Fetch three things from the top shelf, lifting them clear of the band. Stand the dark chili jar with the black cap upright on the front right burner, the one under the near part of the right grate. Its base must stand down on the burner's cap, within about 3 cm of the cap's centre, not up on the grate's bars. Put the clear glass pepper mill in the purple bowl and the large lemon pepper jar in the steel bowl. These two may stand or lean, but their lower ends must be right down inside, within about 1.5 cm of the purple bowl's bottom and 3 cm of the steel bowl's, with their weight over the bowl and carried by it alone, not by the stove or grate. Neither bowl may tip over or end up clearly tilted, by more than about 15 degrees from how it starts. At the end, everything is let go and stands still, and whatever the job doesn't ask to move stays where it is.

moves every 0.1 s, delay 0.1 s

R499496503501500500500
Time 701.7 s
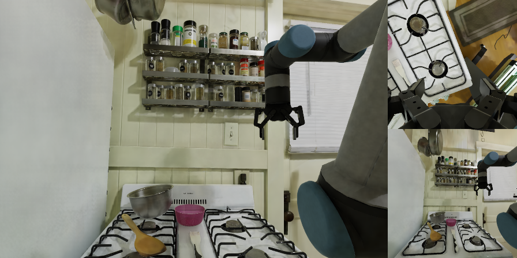C495 R566497408501600501595499470085

R497486513504498501500
R493471526508496501500
R489455540512494502500
R484440551515492502500
R479426560519490502500
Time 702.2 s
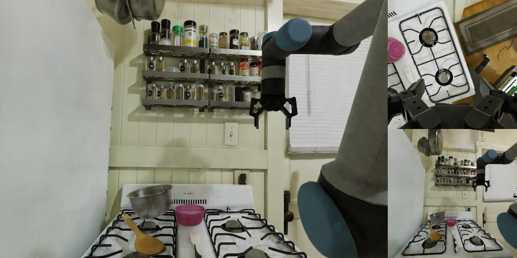C495 R562483421498599515597505476085

R474413565522488502500
R470402566524487503500
R466394565525486503500
R462387561527486503500
R460384555528486502500
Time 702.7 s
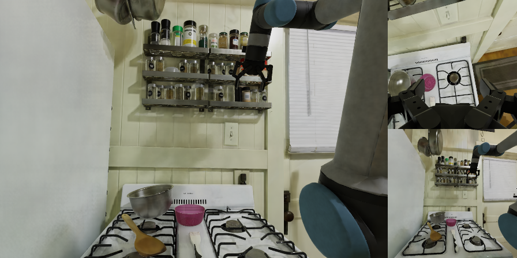C495 R548437450488586549599514500085

R458383547529485502500
R458385538528485502500
R459389529527486502500
R462397519526487501500
R464406512525489501500
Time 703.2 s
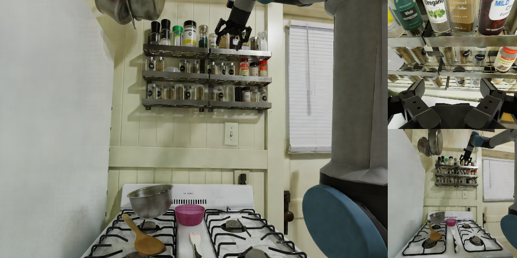C495 R530385466472556578596510527085

R468417505522490501500
R473429501519491501500
R478444498516493500500
R484460497512495500500
R490477498507497500500
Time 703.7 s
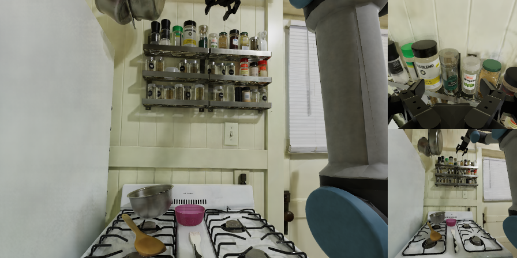C495 R519353467461531587591501541085

R496491499
R498500501
R499502501
R499502501
R499502501
R499502501
R499502501
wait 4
R498503506500497500471
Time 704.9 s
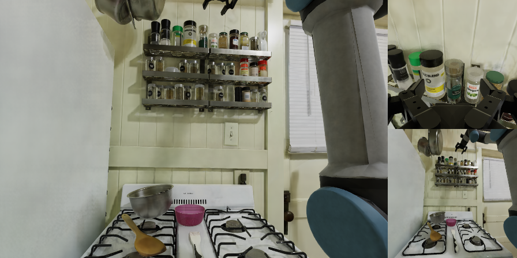C495 R518351466459529587591500542085

R496504511500494500471
R496505515500492500473
R496504515500492500487
R498503513500493500500
R497503513500493500500
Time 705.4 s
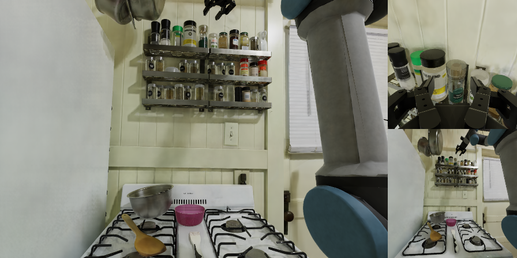C495 R516353472450529582585500552056

R497503513500493500500
R497503515500493500500
R497503515500492500500
R498503513500494500500
R497503512500493500500
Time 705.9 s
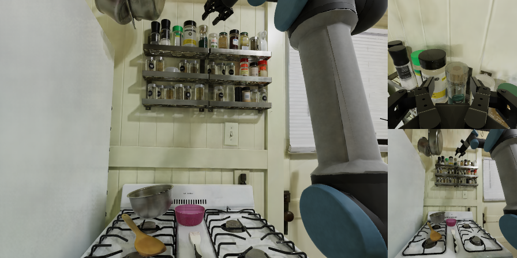C495 R514355478441530575579500562056

R497503513501493500500
R497503515501492500500
R497503515500492500500
R498502512500494500500
R496503511500497500500
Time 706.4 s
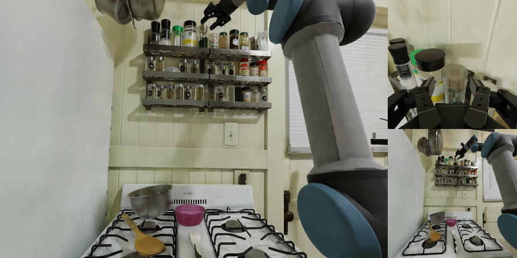C495 R512357484433530568571500571056

R493503510
R490503512
R493502508
R495501505
R497500503
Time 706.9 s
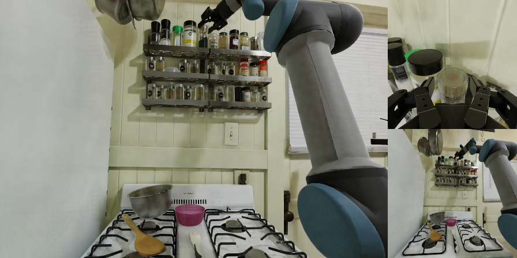C495 R509359488432530567571500571056

R497499502501500500460
R499499501500500500460
R500499500500500500460
R501498499500500501460
R501498499501500501460
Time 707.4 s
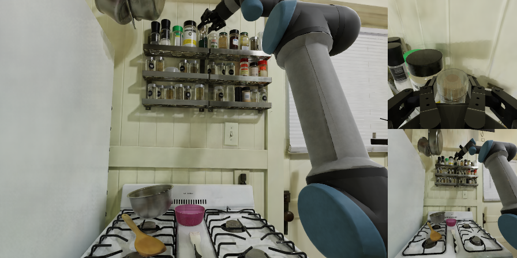C495 R508359489432530567571500571045

R501498499500500500460
hold
hold
hold
hold
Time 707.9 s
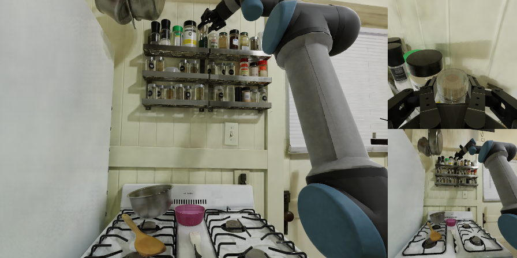C495 R508359489432530567571500571045

R501493498501500501490
R502487497502500502490
R503483497503500503490
R503484498503500502490
R502489500
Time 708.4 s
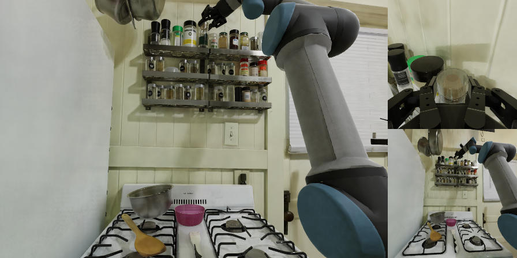C495 R509354488431526568570500571045

R502491496501500501490
R502492493
R502494488
R501496487499500499490
R500499487
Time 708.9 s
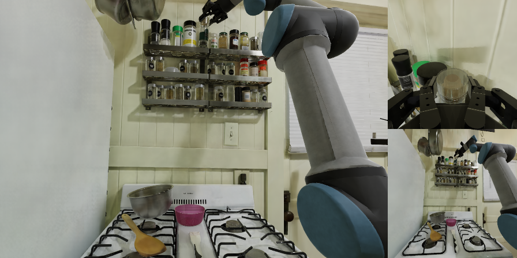C495 R509351484431525568570500571045

R500498491499500499490
R500496490
R501492488
R502490485
R502489485
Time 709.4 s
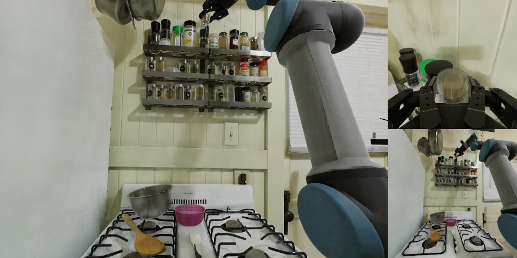C495 R509349480431527568570501571045

R502489484
R502489484
R502492488
R501495493
R500497498
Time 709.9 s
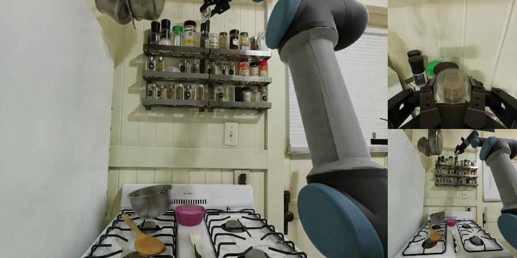C495 R510346475431527568570501571045

R500498498
R500498499
R500500499
hold
hold
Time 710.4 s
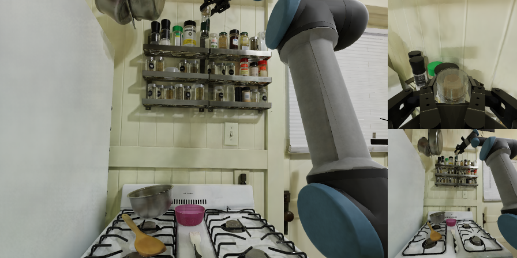C495 R510346475431526568570500571045

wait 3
R500500499
R500501497
R499502492501499501490
R498503486
R498505480501498501490
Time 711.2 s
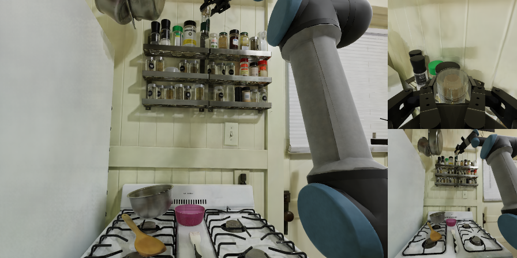C495 R510347472431525568570500572045

R498507476501498501490
R498511472502497502490
R498516467502497502490
R498521463502497502490
R498526460501497502490
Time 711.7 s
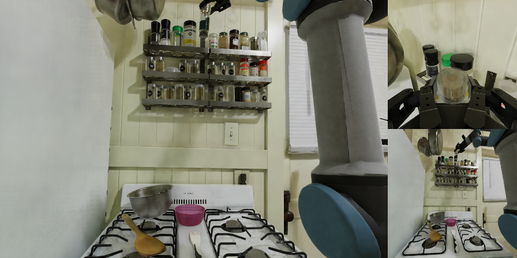C495 R509353460428523565567500574045

R498531458501497502490
R498535456501497502490
R499539455502497502490
R499542455502497502490
R499543456502497502490
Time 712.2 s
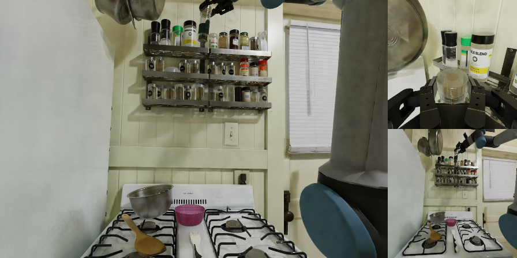C495 R508369441424519562563500577045

R499543460501497502490
R499542463501498502490
R499538467501498501490
R500533473
R500525480500498501490
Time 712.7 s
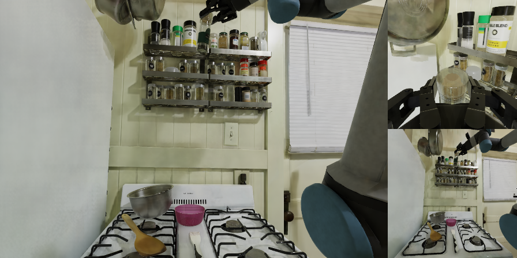C495 R508387425422516560561500579045

R500516487
R500507494
R500502498
hold
hold
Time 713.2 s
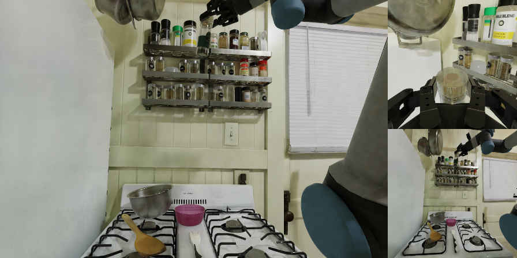C495 R508391422421516559560500580045

hold
R499506506
R496521521500499499490
R491545541499497497490
R487571559498494496490
R483595568497492495490
R482617570497491495490
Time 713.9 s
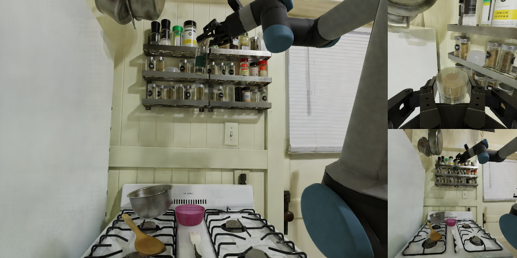C495 R504413440418520554555499583045

R482635562498490495490
R484647548498489496490
R490596525498493498490
R491597514498493498490
R492606504498492498490
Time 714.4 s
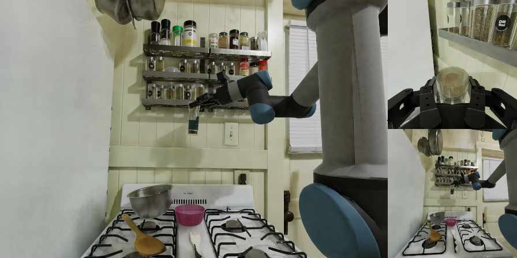C495 R498463459413526543544499590045

R490641495498489497490
R493625481498490498490
R495606472498492499490
R497584469498493500490
R498561473499495500490
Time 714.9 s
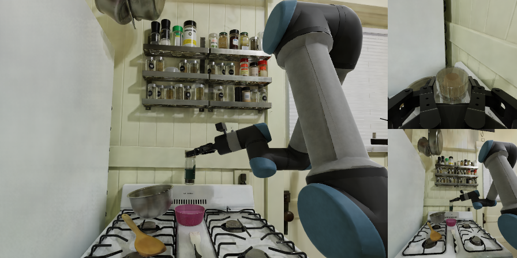C495 R495518451409529529530501595045

R499537482499496500490
R499517492
R500505497
hold
hold
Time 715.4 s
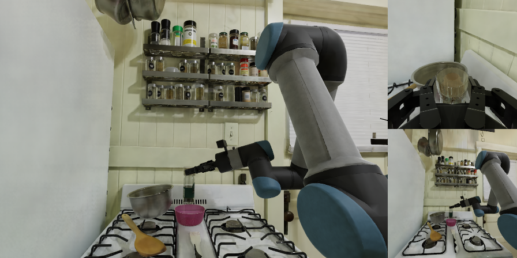C495 R494527447408529526527501596045

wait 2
R500507500
R500512500
R500516500
R500514500
R500513500
R500512500
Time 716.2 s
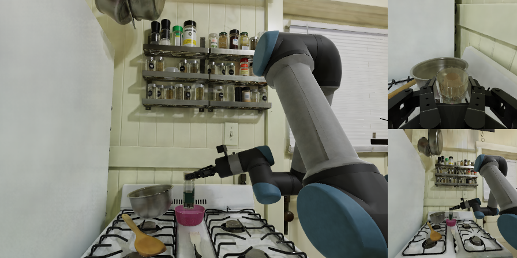C495 R494532447408530526527501596045

R500511500
R500510500
R500508500
R500507500
R500507501
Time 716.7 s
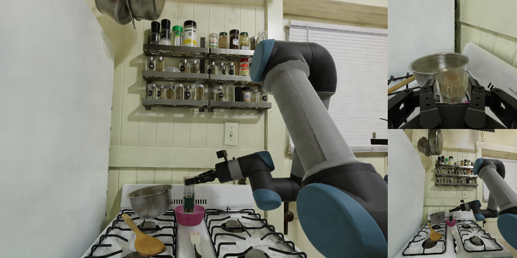C495 R494536447408530525527502596045

R500507501
R500506501
R500505500
R500504501
R500504501
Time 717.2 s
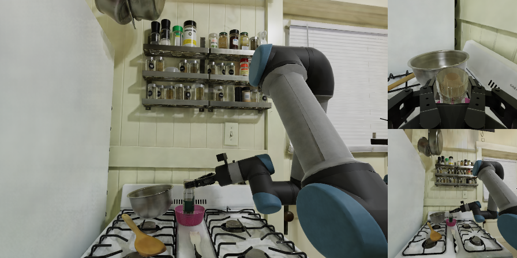C495 R494539447408530525527502596045

R500503501
R500503500
R500503501
R500503501
R500503501
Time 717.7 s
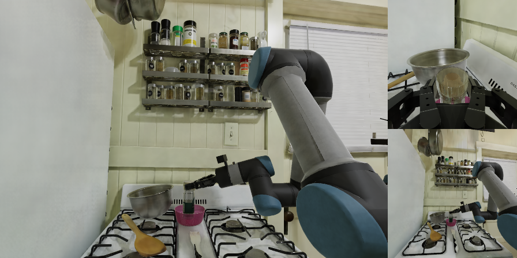C495 R494540447408530525527502596045

R500503500
R500503500
R500502501
R500502501
R500503501
